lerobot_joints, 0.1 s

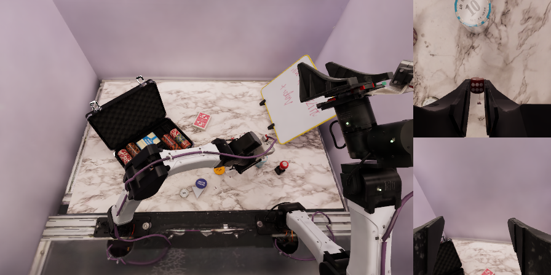R joints 6 47 86 -14 -9 19, 218 -240 580, 87 26 42, 38 -89 -24, 83. L joints -66 120 94 -25 2 2, 217 -175 75, 24 -59 -78, -93 -36 -1, 16. Camera -135 12 889, 51 -3 -86, -2 -100 2
{"right_j1.pos": 6.3, "right_j2.pos": 46.5, "right_j3.pos": 86.2, "right_j4.pos": -13.9, "right_j5.pos": -9.0, "right_j6.pos": 19.5, "right_grip.pos": 100, "left_j1.pos": -65.7, "left_j2.pos": 120.1, "left_j3.pos": 94.1, "left_j4.pos": -24.6, "left_j5.pos": 1.7, "left_j6.pos": 2.4, "left_grip.pos": 20}

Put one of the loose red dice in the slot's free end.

{"right_j1.pos": 6.3, "right_j2.pos": 46.5, "right_j3.pos": 86.2, "right_j4.pos": -13.9, "right_j5.pos": -9.0, "right_j6.pos": 19.5, "right_grip.pos": 100, "left_j1.pos": -61.9, "left_j2.pos": 109.7, "left_j3.pos": 86.5, "left_j4.pos": -25.4, "left_j5.pos": 1.6, "left_j6.pos": 4.3, "left_grip.pos": 2}
